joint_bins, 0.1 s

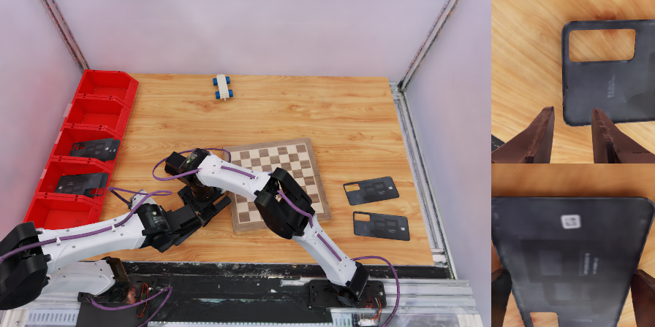R joints 58 138 116 -69 0 106, 220 112 13, 0 -2 -100, -73 -68 2, 76. L joints -58 69 36 -55 -30 -102, 140 181 45, 43 23 -87, 67 -73 14, 23. Camera -157 -26 992, 49 0 -87, 2 -100 1

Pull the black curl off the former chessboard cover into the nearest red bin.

128 128 129 128 128 128 182 128 128 128 128 128 128 65
